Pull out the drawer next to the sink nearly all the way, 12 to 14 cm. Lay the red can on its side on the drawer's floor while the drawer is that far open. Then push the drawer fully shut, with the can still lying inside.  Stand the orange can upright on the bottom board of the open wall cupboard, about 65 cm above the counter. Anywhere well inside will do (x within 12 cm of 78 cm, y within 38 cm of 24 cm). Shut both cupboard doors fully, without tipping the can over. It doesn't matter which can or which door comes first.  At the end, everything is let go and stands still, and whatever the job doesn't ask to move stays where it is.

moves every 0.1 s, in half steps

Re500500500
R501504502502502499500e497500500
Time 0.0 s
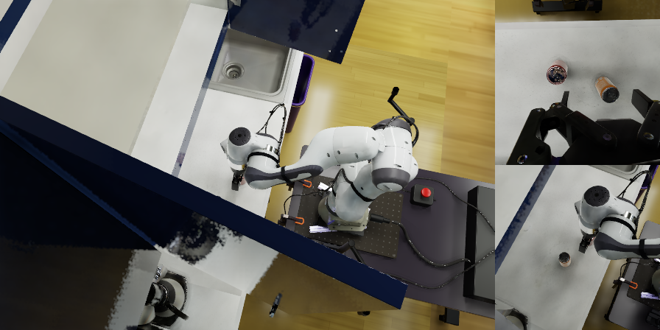C569 R494863377498600495476495403088e606757357

R501508502505504496500e494500499
R504514502508508494500e490500500
R505518504514512492500e484498499
R506522505518514491500e482498499
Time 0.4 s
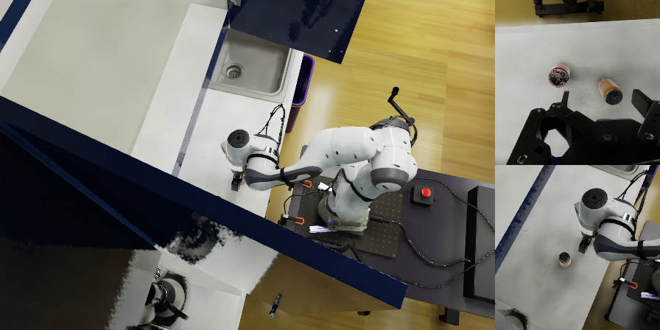C569 R494865377500600498472498404088e605757357

R506526505520516490500e478498497
R505530506523518490500e473498498
R503532508527520489500e469498499
R503534510530522490500e466498498
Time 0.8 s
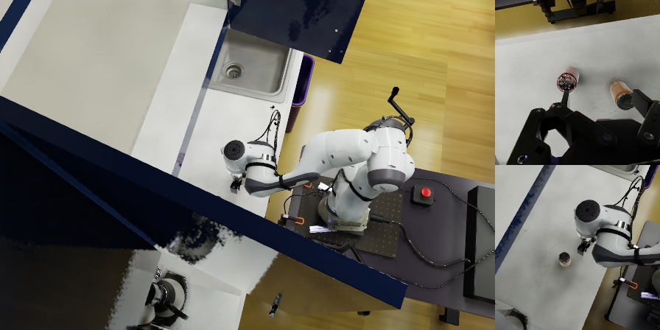C569 R496869378506599508464510407088e601757357

R502534509532522493500e463500498
R499534508534524494500e462500499
R496534508536524498500e460500498
R493534508537524502500e459502499
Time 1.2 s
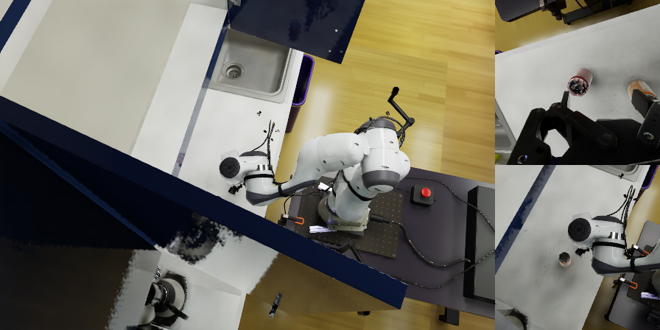C569 R496874379511597524455526415088e596757357

R489532506539524505500e456502498
R485532504539522508500e456504498
R482532499538520514500e453504498
R479532496538520516500e453506498
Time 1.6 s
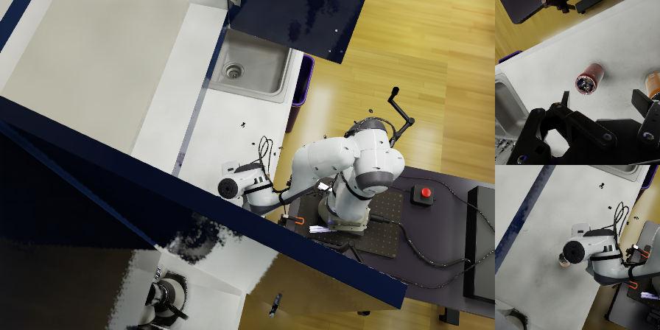C569 R496879380511590541445540427088e590757356

R474532492536518520500e453506498
R471532489534516524500e452508497
R468530484532514528500e452508497
R464530480529512531500e452508497
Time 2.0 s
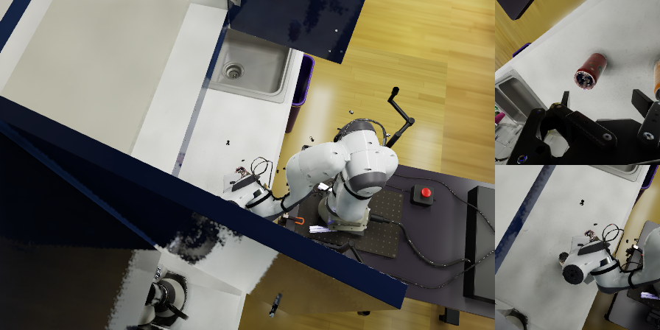C569 R493884378506583556435545440088e584758356

R462530476526510533500e453510498
R460530470522508536500e453510498
R458530464519506538500e453512498
R458530459515504539500e455512497
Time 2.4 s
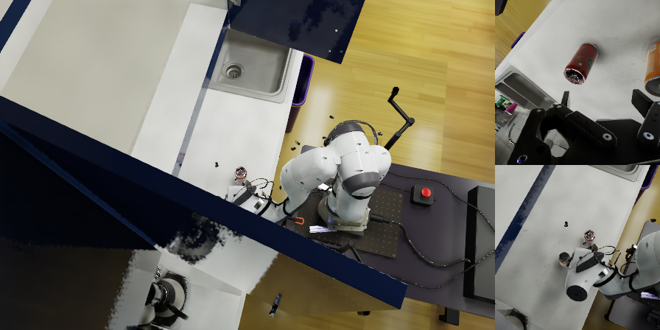C569 R488888374494575566425540448088e578759355

R457528454512502539500e458512497
R458528452508500540500e459512499
R459526450504498538500e462512499
R461526449501498537500e463512498
